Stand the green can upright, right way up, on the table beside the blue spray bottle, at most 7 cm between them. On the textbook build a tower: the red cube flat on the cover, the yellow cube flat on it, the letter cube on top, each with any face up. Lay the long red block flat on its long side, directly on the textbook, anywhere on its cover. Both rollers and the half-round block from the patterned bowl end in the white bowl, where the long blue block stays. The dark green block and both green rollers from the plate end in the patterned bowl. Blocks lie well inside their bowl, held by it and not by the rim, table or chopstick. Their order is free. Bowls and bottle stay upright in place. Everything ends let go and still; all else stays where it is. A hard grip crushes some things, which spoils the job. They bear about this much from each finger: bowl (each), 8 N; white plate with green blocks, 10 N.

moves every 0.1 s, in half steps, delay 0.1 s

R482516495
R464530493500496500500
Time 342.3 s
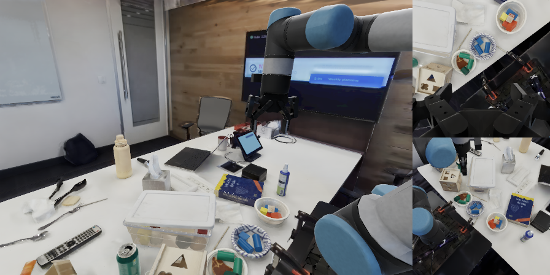C520 R549545391500600498600500509085

R423566483500492500500
R389598473500488500500
R357626464500486500500
R336644457500484500500
R324656453500484500500
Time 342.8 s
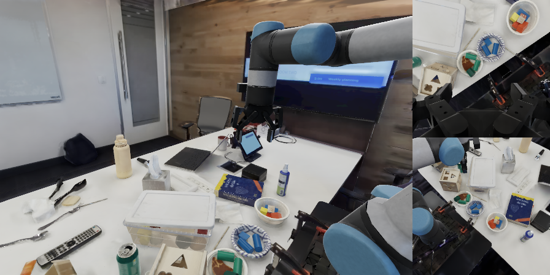C520 R537554389500600498599501513085

R318662448500482500500
R316664448500482500500
R316666446500482500500
R316668446500482498500
R316666448500482498500
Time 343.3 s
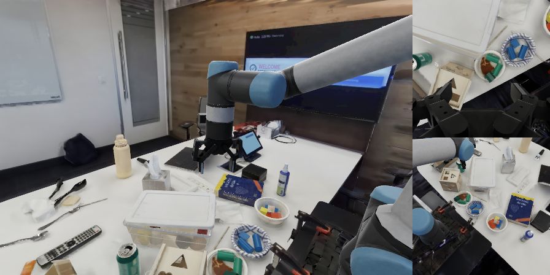C520 R507580382500600499597501523085

R316666448500482498500
R316664450500482500500
R316664450500482500500
R316664452502482500500
R318662452502482500500
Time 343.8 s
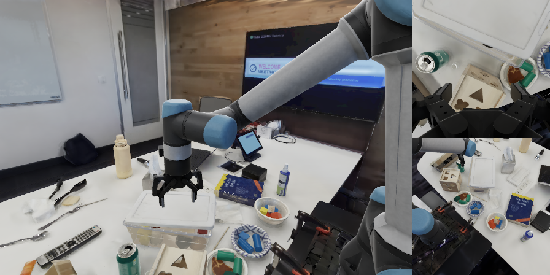C520 R478604376500600499595500532085

R320660452502482500500
R338646457502484500500
R354632460500484500500
R385606467500488500500
R411584474500490498500
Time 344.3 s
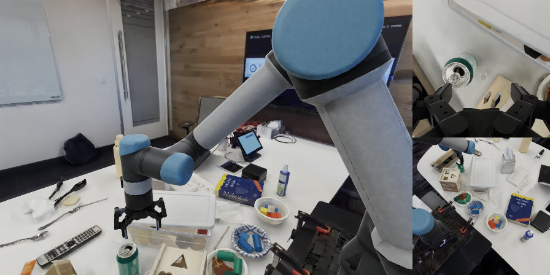C520 R455624370500600500592500539085

R443556482500494498500
R466536489
R482520493
R492512496
R498508496
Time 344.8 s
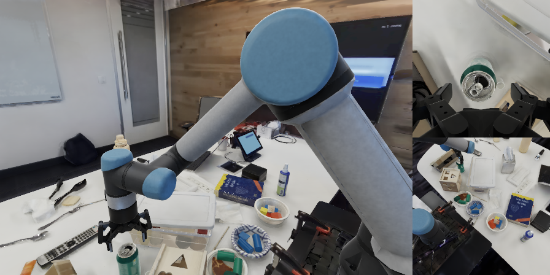C520 R446632368500600500591500542085

R502504496
R502502498
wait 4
R500518498
R498538494
R498554494
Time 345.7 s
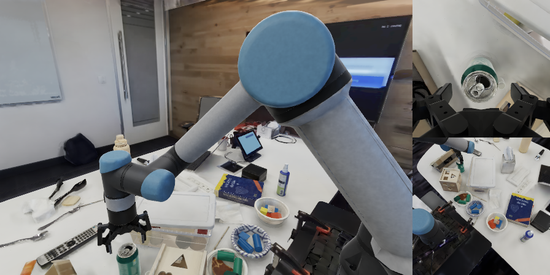C520 R446633367500600500591500542085

R498564494
R500560496
R500554498
R500538498
R500526498
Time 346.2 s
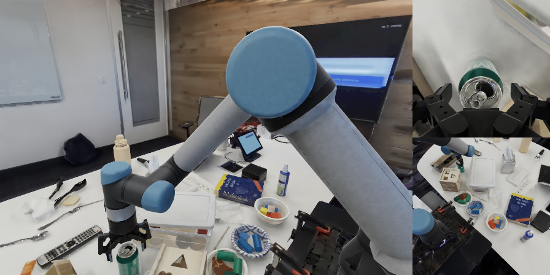C520 R446642367500600500591500542085

R500514498
R500508498
R500502500500500502460
R500498500500500502460
R500496500500500500460
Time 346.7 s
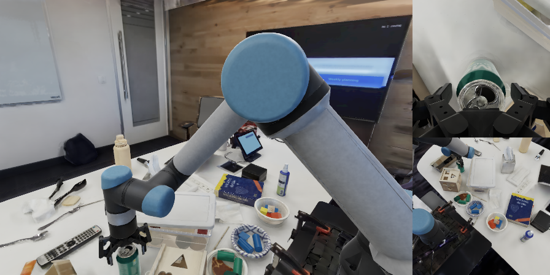C520 R445644367500600500591500542085

hold
R502496500500500500460
R502496500500500500460
R502496500500500500460
R502496500500500500460
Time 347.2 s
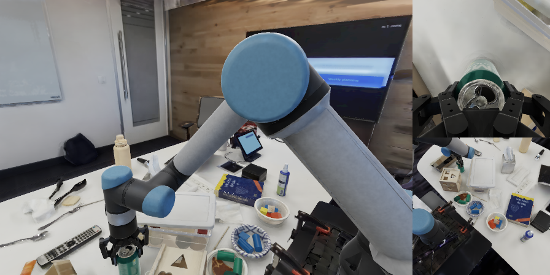C520 R445644367500600500591500542061

R502496500500500500460
hold
R502474500
R502452500
R510404506
R520362511
R547328526500504500490
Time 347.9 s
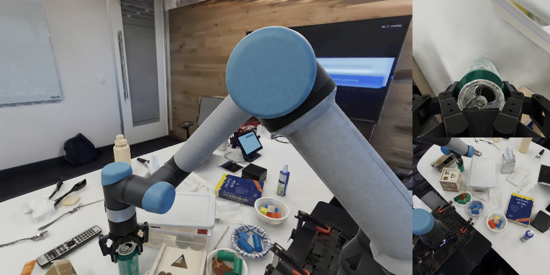C520 R446637367500600500591500542060

R574308543500506500490
R611316565500510500490
R643328580500512500490
R670358595500514500490
R688384604500514500490
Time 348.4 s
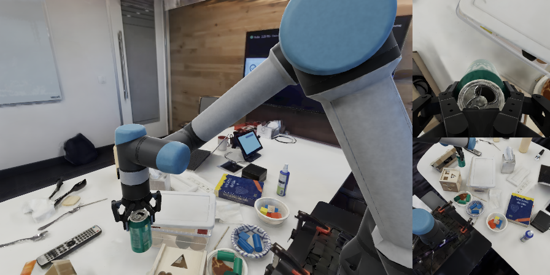C520 R460611375500600500592500539060

R701412613500514500490
R709434617500516500490
R715456619500516500490
R719472619500516500490
R719486619500516500490
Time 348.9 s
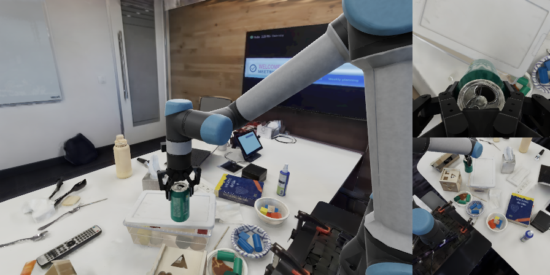C520 R487601391500600500595500532060

R719496619500516500490
R719506617500516500490
R719514617500518500490
R719522617500518500490
R717528617500518500490
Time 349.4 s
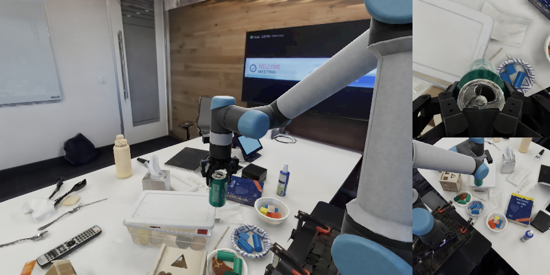C520 R520601409500600500597500524060

R717534617500516500490
R717538617500516500490
R715544617500516500490
R715550615500516500490
R715556615500516500490
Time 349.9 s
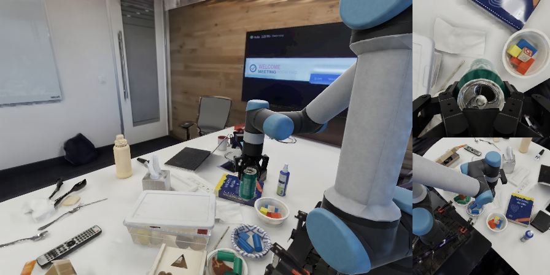C520 R555607429500600500599500515060

R713560613500516500490
R713566613500516500490
R712570611500516500490
R711576613500516500490
R709580613500516500490
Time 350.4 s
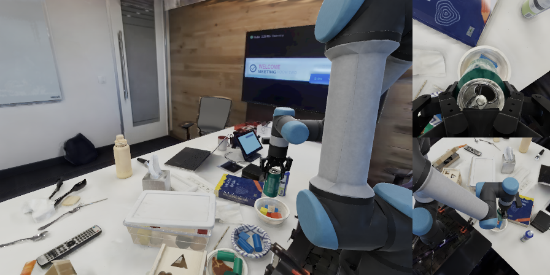C520 R586617447500600500600500507060

R704586611500516500490
R698590608502516500490
R674592595502514500490
R653592582502512500490
R610586559500508500490
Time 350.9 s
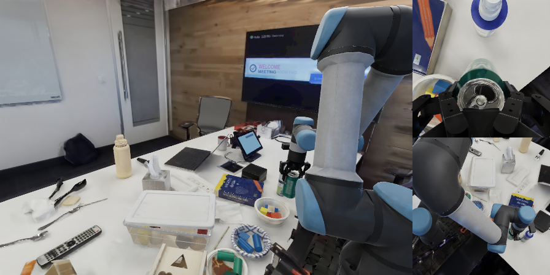C520 R614631462500600500600500499060

R572580539
R543566524
R523554513
R514536507
R510520504
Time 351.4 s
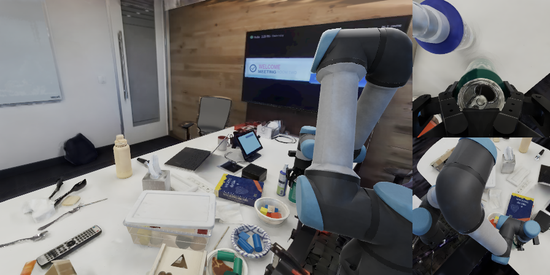C520 R622641467500600500600500497060

R508510504
R508502504
R506500502502500500525
R506498502502500500525
R506498502502500500525
